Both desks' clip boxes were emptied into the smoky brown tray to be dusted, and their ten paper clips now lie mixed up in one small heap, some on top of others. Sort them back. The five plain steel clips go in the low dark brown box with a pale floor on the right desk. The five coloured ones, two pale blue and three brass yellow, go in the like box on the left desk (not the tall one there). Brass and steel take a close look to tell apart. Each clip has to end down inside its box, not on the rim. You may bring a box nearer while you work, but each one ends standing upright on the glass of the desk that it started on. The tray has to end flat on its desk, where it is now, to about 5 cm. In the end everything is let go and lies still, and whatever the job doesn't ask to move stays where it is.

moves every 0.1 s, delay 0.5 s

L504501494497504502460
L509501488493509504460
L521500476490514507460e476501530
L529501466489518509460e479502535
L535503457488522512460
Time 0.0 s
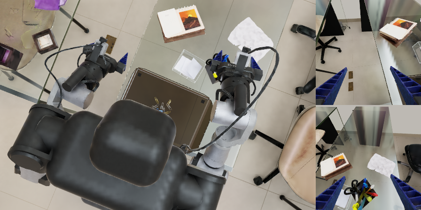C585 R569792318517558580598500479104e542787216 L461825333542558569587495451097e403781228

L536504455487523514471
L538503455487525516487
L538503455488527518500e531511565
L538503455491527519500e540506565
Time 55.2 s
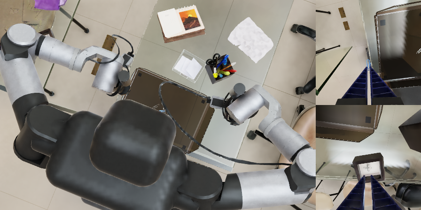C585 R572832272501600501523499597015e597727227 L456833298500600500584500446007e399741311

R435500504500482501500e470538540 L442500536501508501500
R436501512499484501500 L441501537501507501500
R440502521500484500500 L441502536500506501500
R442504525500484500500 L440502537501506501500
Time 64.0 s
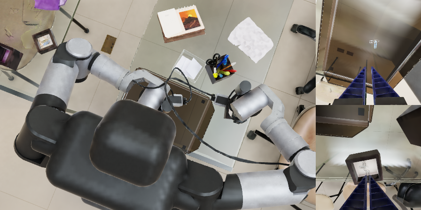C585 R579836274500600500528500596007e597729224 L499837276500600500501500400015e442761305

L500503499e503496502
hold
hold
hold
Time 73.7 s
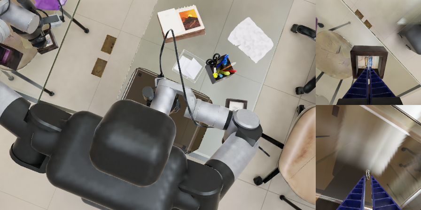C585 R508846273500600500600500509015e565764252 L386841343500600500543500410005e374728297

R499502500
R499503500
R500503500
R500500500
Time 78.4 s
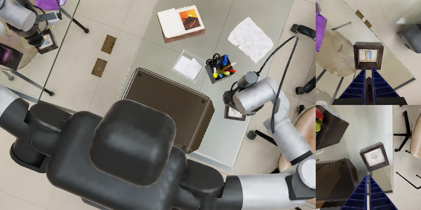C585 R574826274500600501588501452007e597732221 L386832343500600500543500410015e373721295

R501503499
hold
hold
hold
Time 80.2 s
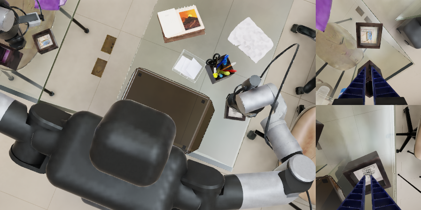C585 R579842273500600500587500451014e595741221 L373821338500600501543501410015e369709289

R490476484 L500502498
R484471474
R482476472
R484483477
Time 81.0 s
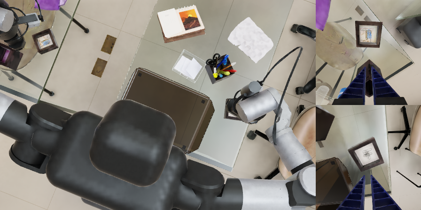C585 R574825265500600500587500451015e598730214 L373821337500600500543500410015e369709288

hold
hold
hold
hold
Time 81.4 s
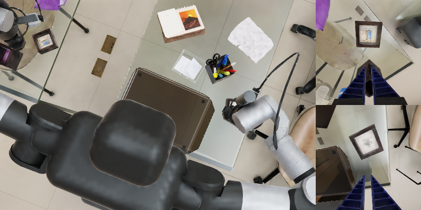C585 R571822260500600500587500451015e598726210 L373821337500600500543500410015e369709288

hold
hold
hold
hold
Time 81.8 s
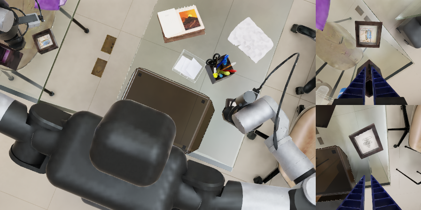C585 R571822260500600500587500451015e598726210 L373821337500600500543500410015e369709288

hold
hold
hold
hold
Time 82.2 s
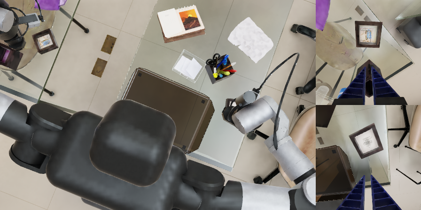C585 R571821260500600500587500451015e598726210 L373821337500600500543500410015e369709288

hold
hold
hold
hold
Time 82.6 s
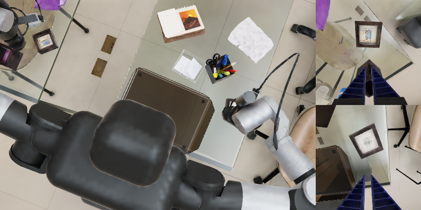C585 R571821260500600500587500451015e598726210 L373821337500600500543500410015e369709288

done
